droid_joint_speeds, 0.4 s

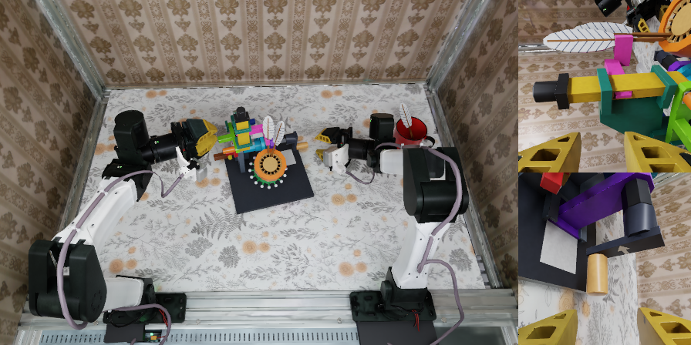R joints -1 113 57 17 -60 -101, 431 -155 92, 38 87 -33, 50 11 86, 38. L joints -10 75 49 11 57 104, 339 123 278, 41 -90 -15, -6 14 -99, 26. Camera -161 0 965, 50 2 -87, 0 -100 -2

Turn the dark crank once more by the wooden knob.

[0.00, 0.00, 0.00, 0.00, 0.00, 0.00, 0.58, 0.00, 0.00, 0.00, 0.00, 0.00, 0.00, 0.72]
